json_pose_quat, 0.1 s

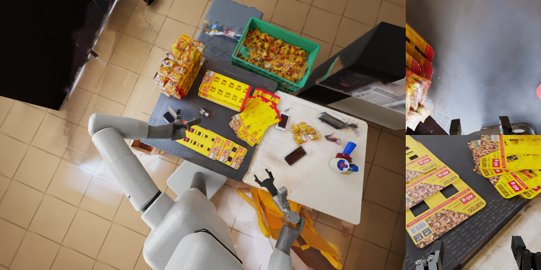R 379 -188 119, 32 86 -41, 94 -35 0, 72. L 315 456 77, 38 47 -79, -52 -60 -61, 41. Camera 252 190 983, 7 6 -100, 68 -74 0
{"right": {"position": [0.379, -0.188, 0.119], "rotation": [0.310, -0.688, -0.480, -0.448], "gripper": 0.072}, "left": {"position": [0.315, 0.456, 0.077], "rotation": [0.303, -0.889, 0.328, -0.104], "gripper": 0.041}}

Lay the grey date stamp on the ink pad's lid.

{"right": {"rotation": [0.310, -0.688, -0.480, -0.447]}, "left": {"position": [0.337, 0.443, 0.086], "rotation": [0.251, -0.885, 0.377, -0.110], "gripper": 0.042}}
